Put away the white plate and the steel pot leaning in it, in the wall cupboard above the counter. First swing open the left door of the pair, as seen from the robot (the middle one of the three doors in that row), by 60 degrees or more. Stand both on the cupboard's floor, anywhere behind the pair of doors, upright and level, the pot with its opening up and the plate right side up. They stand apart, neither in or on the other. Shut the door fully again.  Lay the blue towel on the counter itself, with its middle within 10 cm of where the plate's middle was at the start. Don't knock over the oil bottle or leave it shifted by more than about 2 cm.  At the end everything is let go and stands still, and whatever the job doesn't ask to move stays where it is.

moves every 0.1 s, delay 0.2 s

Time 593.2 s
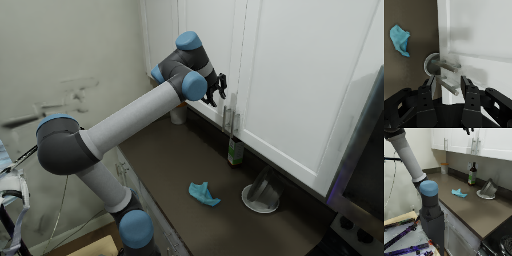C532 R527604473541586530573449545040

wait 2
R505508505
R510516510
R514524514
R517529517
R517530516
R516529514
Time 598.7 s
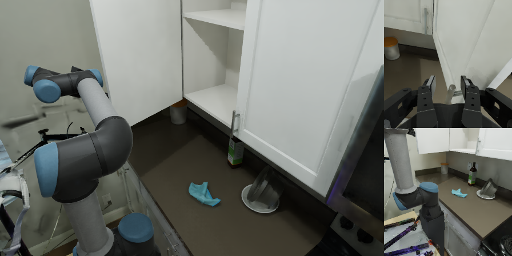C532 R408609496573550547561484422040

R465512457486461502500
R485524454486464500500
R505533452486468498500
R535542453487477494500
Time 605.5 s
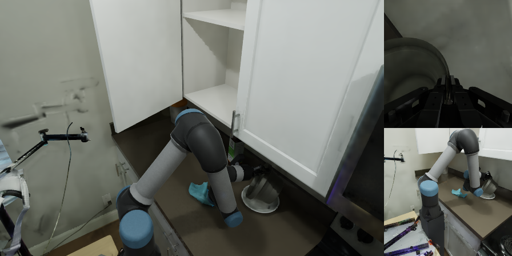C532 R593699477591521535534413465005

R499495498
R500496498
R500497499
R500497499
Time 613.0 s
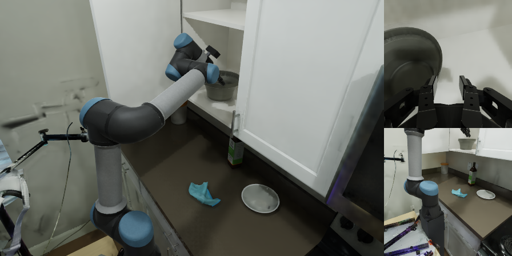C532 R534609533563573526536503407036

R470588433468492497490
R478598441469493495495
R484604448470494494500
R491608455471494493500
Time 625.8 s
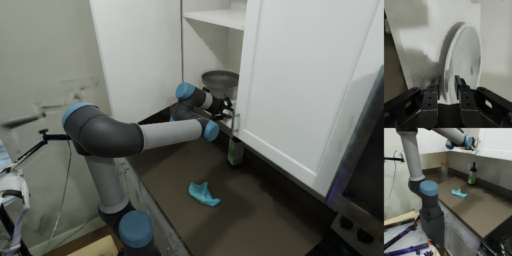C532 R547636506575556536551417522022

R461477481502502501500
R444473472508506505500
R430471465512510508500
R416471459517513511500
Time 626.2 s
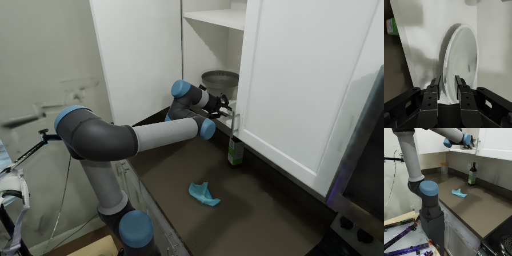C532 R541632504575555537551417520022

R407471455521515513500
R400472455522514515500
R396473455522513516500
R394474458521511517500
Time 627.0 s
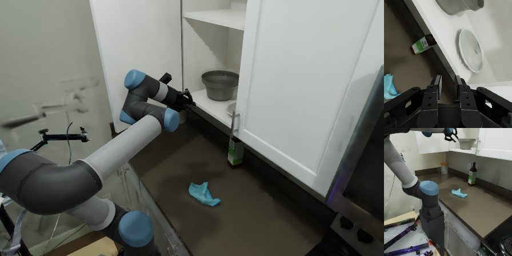C532 R497617486570558540568429483022

R390474465518503516506
R390474466518502516500
R389474467518502516500
R389474470518502516500
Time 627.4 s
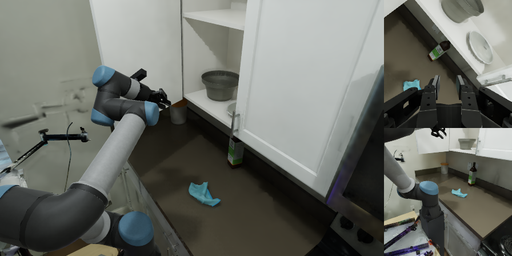C532 R470611479564560547576442470027

R388474472519502516500
R387474478520503515500
R386475483520503515500
R389477496520505513500
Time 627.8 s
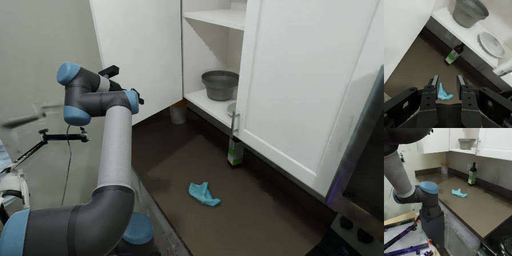C532 R443605472557560555582458461028

R393480508520507511500
R410487529519510507500
R426493546518513503500
R447500557515516501500
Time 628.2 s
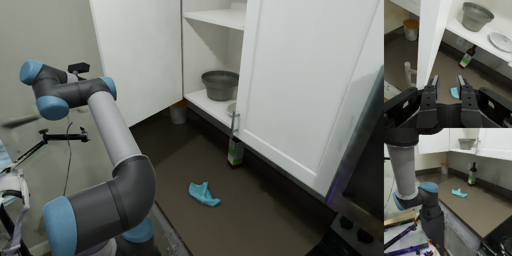C532 R417599471554557563584475451028

R463506563513518499500
R487513556509520498500
R505518547505522498500
R519520535503521499500
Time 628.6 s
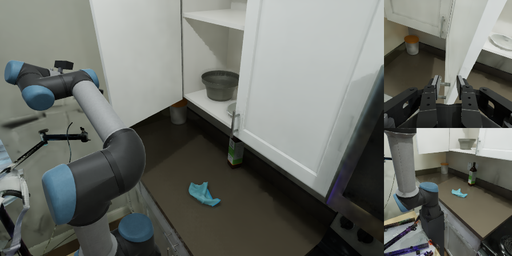C532 R403598484561549562577483438028

R527520526501520499500
R522515517501515500500
R515511511500510500500
R508507506500505500500
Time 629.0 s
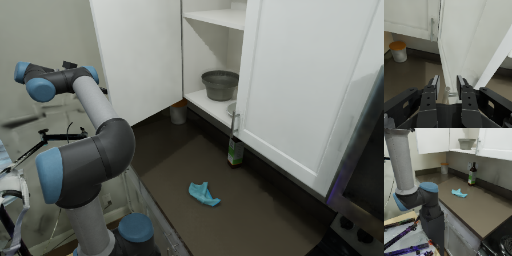C532 R406602493571547552565485425028

R504504504
R501503502
R500502502
R499502502
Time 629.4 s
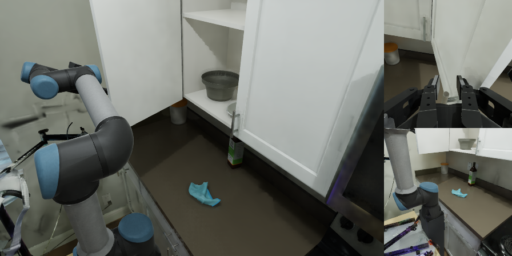C532 R410603495574547548560485421028

R499502501
hold
hold
hold
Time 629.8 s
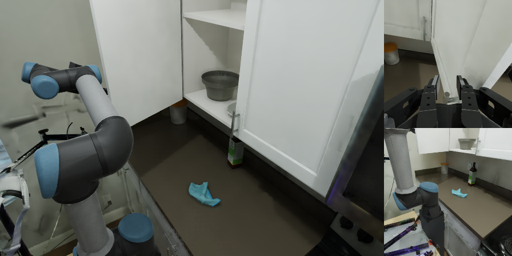C532 R410604495575547548560485421028

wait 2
R505500496
R509500493
R514499489
R519499486
R525499482497499500500
R530499479494498501500
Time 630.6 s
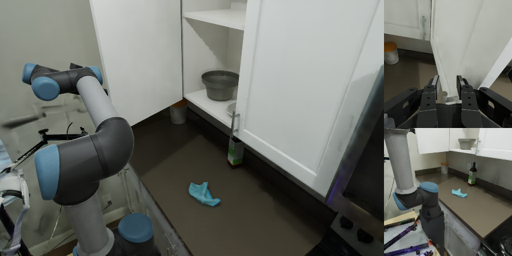C532 R411604494574547548560485421028

R541499473489496502500
R551500468484494503500
R566500463478491504500
R578501459473488504500
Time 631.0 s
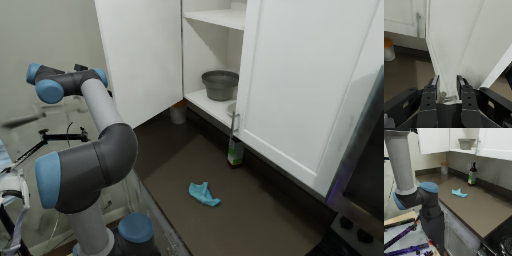C532 R418605489573549547561481423028

R586501459469485503500
R591502460467483502500
R592502464466482501500
R593502469467481499500
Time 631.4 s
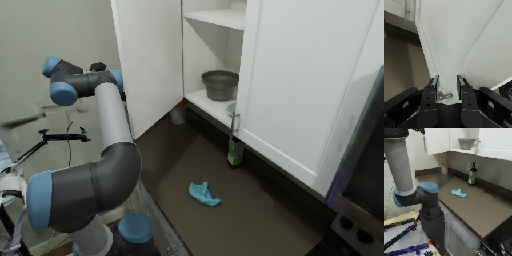C532 R435605480568561541568468434028

R592501474468480498500
R592501479468479496500
R594501484469478495500
R596501489470477493500
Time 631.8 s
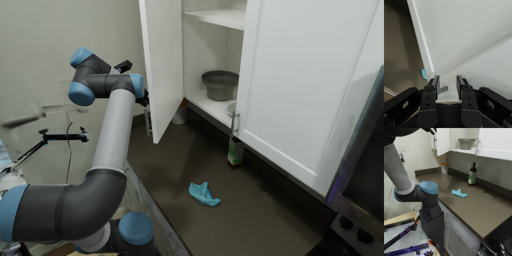C532 R458606472562572531577453457028

R600501495472476492500
R603500500474475491500
R604500506477474490500
R606500512479473489500
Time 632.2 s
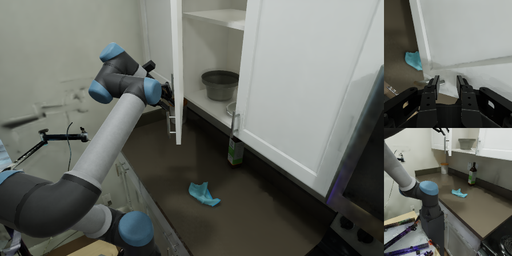C532 R480606468560577523580442486028

R604500519484473490500
R602500524487473491500
R591500526492475493500
R581500527495477495500
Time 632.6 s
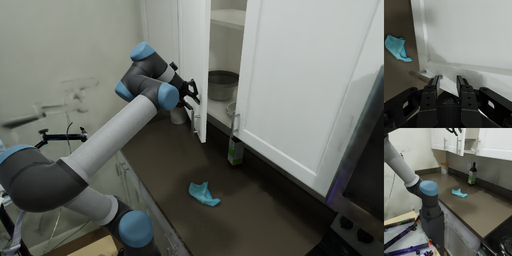C532 R505606471560576523575436514028

R566499525498481496500
R555498523500484498500
R543498519502488499500
R534498517502490500500
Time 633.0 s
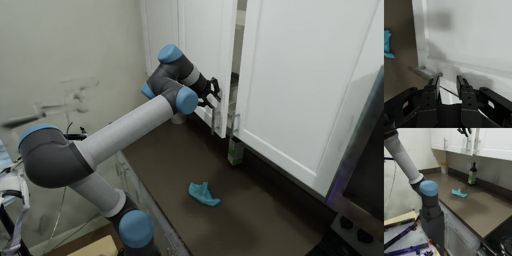C532 R525607477558575530568434532028

R526498514502492500500
R521498511502494500500
R514498508502496500500
R509498505
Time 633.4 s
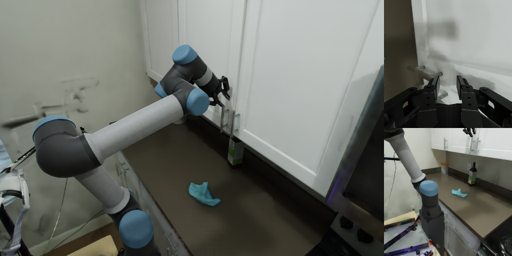C532 R535607481556575536565434537028

R505498502
R503498501
R502498500
R502498500
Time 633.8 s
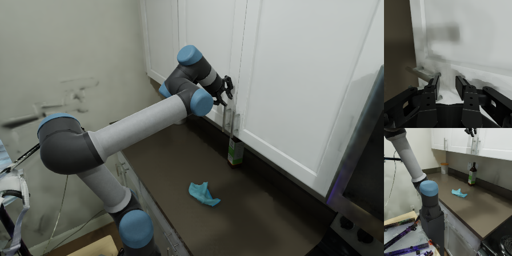C532 R537607482555574539564433538028

R501498500
R501498500
R501498500
R501498499
R491497492
R480496486
R468499477
R458504471499500500500
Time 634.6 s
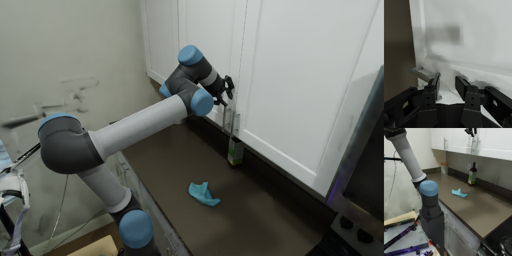C532 R537607482554574539564433538028

R456524472496499503520
R456543474493499505520
R464569482491498508530
R471588489489498509530
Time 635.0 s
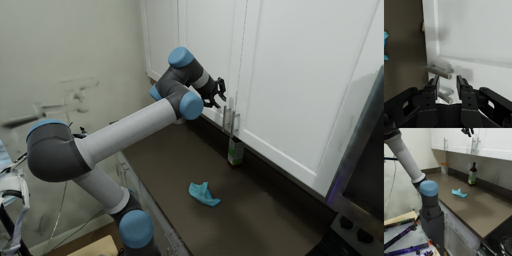C532 R528608476554575539564434539028

R480603495488498510528
R485611500487497510518
R490615503487497510517
R492617505487497511513
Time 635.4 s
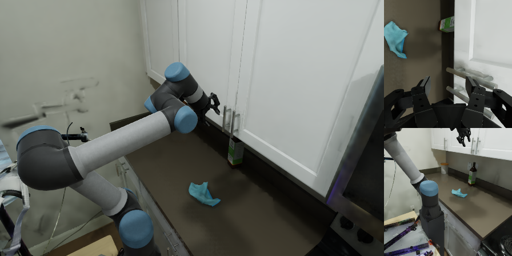C532 R522628474548582533568442545056

R494618506488497511513
R495619507488497511510
R496619508488497512511
R497619508488497512509
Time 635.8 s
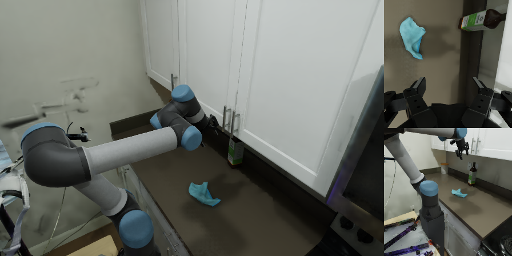C532 R520656475539589525572454552070

R499619508487497513510
R501619508487496514508
R504619509486496517506
R506619509486495519500
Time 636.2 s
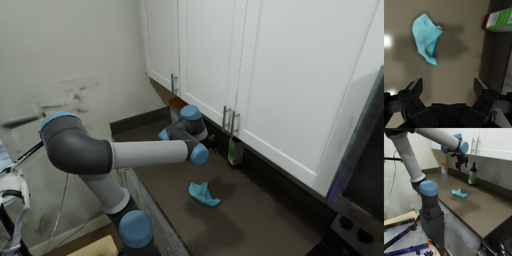C532 R520684477529594517575467558080

R508616509487495520500
R509613508487496520500
R508596506490497516500
R507580505493498512500
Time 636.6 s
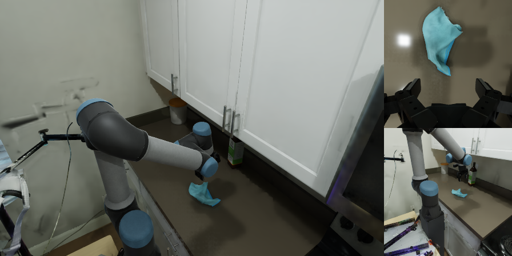C532 R522713479513599507576485563084

R505554503496499508500
R503533502498499504500
R502517501
R501508501
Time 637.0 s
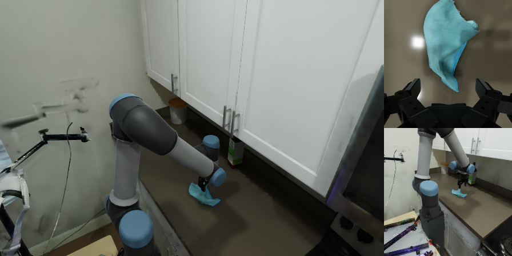C532 R523733480501600501576499565085

R501503501
hold
hold
hold
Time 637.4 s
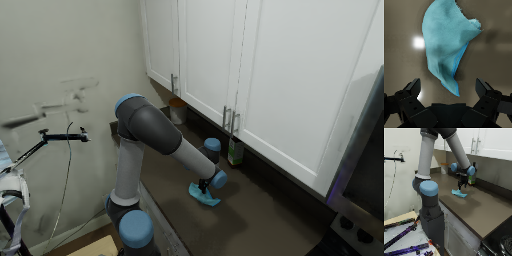C532 R524737480500600500576500566085

hold
R499511496
R498524492
R497538490
R496548490
R497549492
R497547494
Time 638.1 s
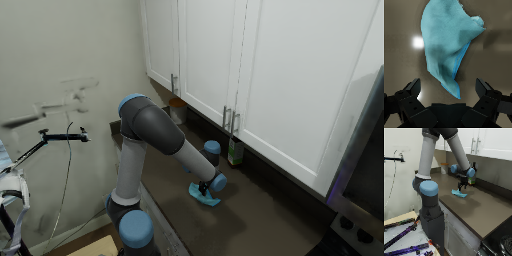C532 R524741479501600500575499566085

R498540496
R498534497
R498523498500500501460
R498514498500500501460
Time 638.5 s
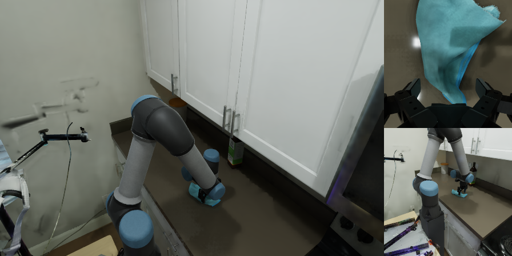C532 R523752478501600500575499566085

R498507498500500501460
R498502498
R498501498499500500460
R499500498499500500460
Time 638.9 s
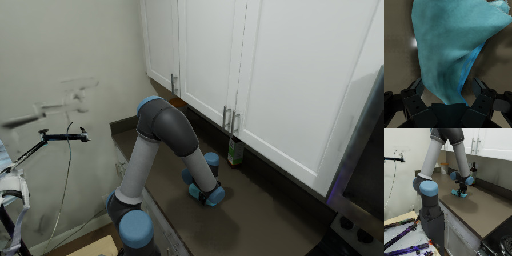C532 R523756478500600501575499566067

R499500498499500500460
R498500498500500500460
R498494499500500500461
R498488499500500500475
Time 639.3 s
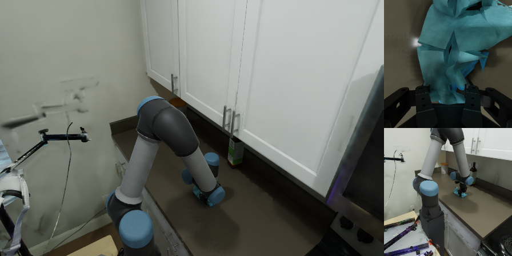C532 R523756478500600500575500566032

R499477500500500500488
R500468500500500500494
R500461501
R501457501
